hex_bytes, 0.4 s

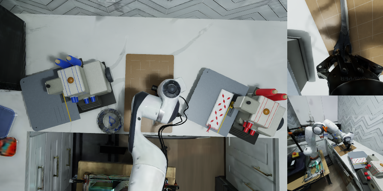R 106 1131 51, 0 100 0, -94 0 35, 22. Camera 1147, 0 100 3, 100 0 0

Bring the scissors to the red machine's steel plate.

6EC65D4A87F9801716FFB
